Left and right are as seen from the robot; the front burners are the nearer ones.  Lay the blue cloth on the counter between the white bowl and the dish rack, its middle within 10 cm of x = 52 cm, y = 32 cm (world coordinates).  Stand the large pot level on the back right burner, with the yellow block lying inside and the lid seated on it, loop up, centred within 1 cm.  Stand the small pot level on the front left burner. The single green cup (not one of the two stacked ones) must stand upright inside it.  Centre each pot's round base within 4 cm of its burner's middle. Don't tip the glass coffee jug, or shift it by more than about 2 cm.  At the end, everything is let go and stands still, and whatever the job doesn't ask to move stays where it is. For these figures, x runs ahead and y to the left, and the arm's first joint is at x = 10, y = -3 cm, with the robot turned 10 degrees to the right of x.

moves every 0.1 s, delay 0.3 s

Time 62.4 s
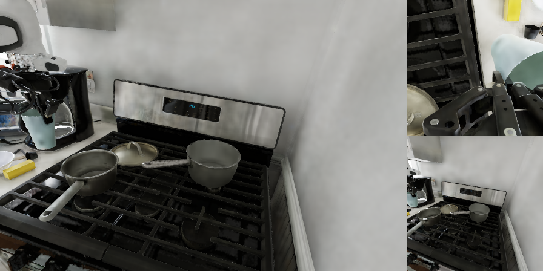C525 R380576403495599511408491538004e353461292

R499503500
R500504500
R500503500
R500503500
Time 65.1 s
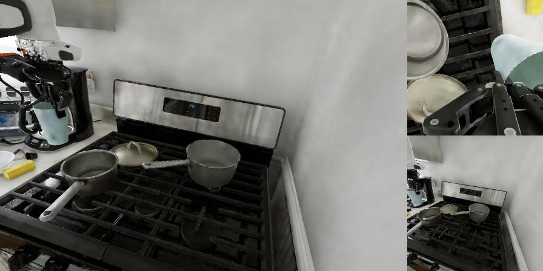C525 R400565393495599514411489544004e351461284

R563499457497502499497
R559502460497501500497
R544519471496500500497
R531533480496499500497
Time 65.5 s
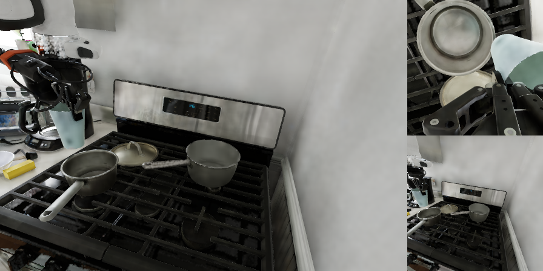C525 R420561381496599515413489548004e352461281

R517546489496498499497
R510553495497498499497
R505548495498498499497
R503539495
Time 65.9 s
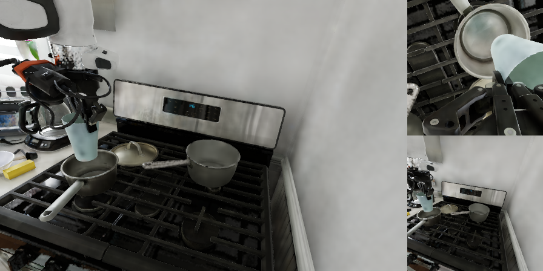C525 R433566373495599515414488550004e356461283

R502527496
R501518497
R501511498
R500508498
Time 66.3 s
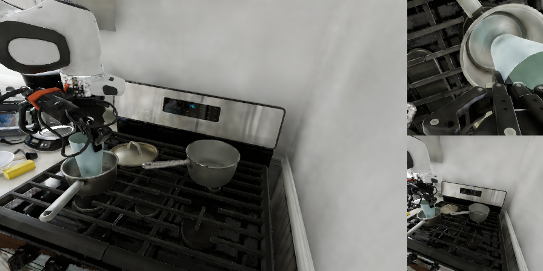C525 R434580372495599512414490550004e362461289

R500506498
R499505498
R499503498500498500537
R499502498500498500537
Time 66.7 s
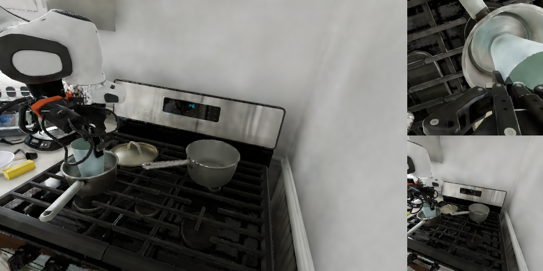C525 R435584372496599512414490550004e363462291

R499501498500498500535
R499501498500499500526
R499501498500499500517
R499501498500499500509
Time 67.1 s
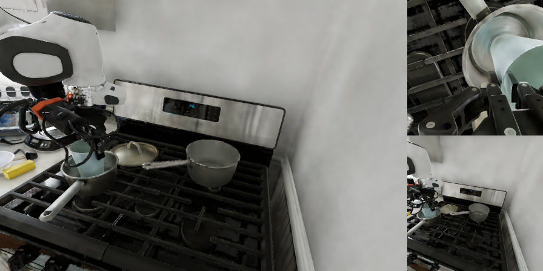C525 R435585372496599512414490550018e364462291

R499501498
hold
hold
hold
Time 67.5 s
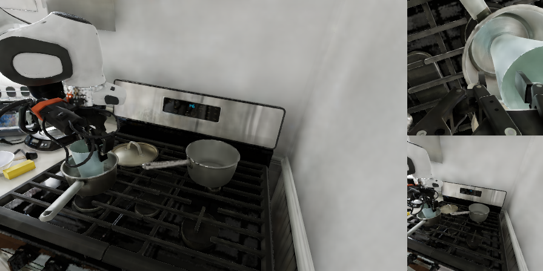C525 R435585372496599512414490549040e364462291

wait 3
R501487498
R501475497
R498457496
R495443494
R483445499499499501500
R471453503498499502500
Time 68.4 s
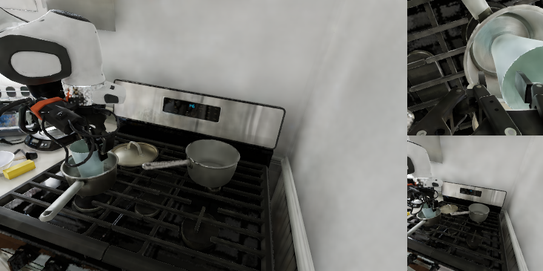C525 R435583371496599513414491549040e362462290

R453472511496498504500
R439487518494498506500
R429497524493498507500
R426502525493499507500
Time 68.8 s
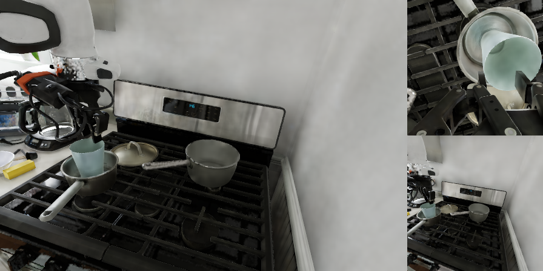C525 R431569372495599514412489547040e356461284

R425503524493499507500
R426503523493499507500
R427504522493499507500
R428506523493499507500
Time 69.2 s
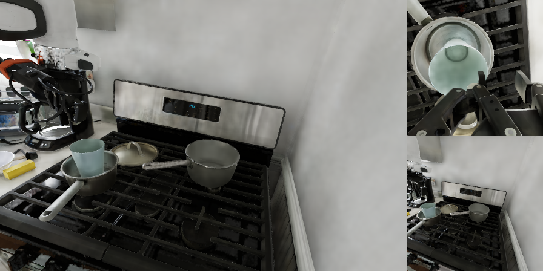C525 R411568380489599509411486543040e353461282

R433514522493499507500
R437522522493499507500
R448529519494500505500
R457533518495502503500
